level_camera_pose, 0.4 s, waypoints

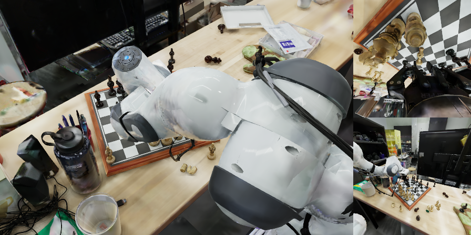R -83 718 700, 8 91 42, -98 0 18, 40. Camera 798, 0 74 67, 100 0 0
R479679425508591542402500518040

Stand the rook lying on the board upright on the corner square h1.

R479690426513591540405500531040
